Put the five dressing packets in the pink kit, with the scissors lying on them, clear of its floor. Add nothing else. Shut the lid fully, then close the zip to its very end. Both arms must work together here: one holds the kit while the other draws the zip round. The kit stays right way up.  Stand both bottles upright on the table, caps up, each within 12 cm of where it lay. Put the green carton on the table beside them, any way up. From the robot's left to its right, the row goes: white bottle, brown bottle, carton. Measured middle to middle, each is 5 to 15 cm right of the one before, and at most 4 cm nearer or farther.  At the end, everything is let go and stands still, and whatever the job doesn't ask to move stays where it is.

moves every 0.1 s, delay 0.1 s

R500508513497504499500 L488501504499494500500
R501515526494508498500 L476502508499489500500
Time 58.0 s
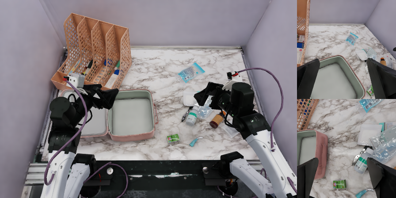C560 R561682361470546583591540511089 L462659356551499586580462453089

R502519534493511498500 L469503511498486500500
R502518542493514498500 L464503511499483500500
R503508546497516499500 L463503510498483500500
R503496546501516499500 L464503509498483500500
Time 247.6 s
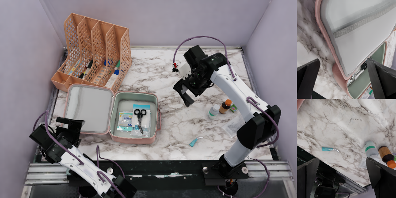C560 R548692363482597516568500573086 L424711332492571570525434571088

L500503508504503498500
L501503508504504498500
L501504507504504498500
L501503507504504498500
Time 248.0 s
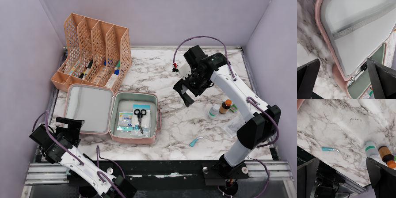C560 R548692363482597516568500573086 L424712332491571570525433570088

L502500506504503498500
L502498505503503499500
L502497503502502500500
hold
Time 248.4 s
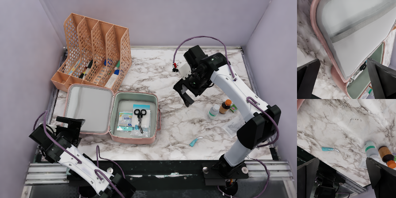C560 R548692363482597516568500573086 L424712334494569572525431568088

hold
hold
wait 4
L504502502499502500500
L507502506499504500500
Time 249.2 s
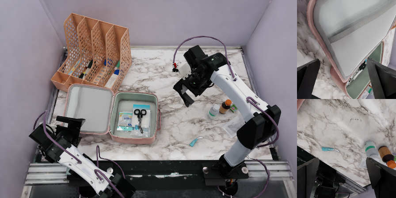C560 R548692363482597516568500573086 L424712334495568573526431567088

L507505511499504499500
L501508514
L495510516498497500500
L491509519499495501500
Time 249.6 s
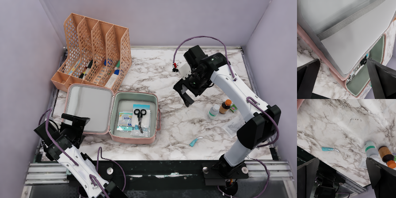C560 R548692363482597516568500573086 L429714337503570572530431566088

L488502519500496505500
L487495518501498509500
L488486513502502514500
L490478510502506518500
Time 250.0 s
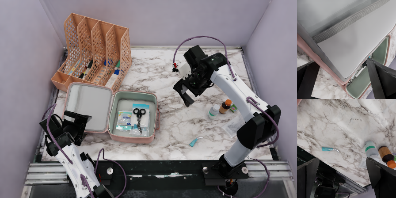C560 R548692363482597516568500573086 L429716340503572569534434567088

L491470508502510521500
L493464507502513523500
L495466503500513523500
L497471499498512522500
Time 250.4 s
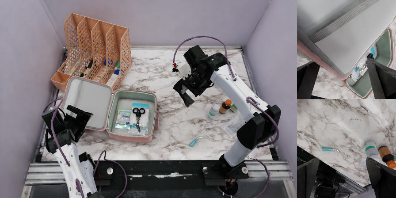C560 R548692363482597516568500573086 L430709342500571571553440560088

L497475497497510520500
L496476497497509520500
L495477497497507519500
L495478497498507518500
